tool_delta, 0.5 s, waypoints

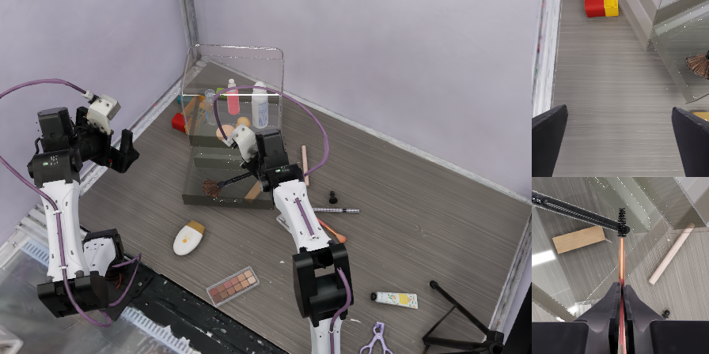R 4 1053 706, -24 69 68, 70 -37 61, 4. L -342 940 701, 44 50 75, 86 1 -51, 89. Camera 1215, 0 84 54, 100 0 0

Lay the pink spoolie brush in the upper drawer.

R601442572516522445496 L500500500500500500499
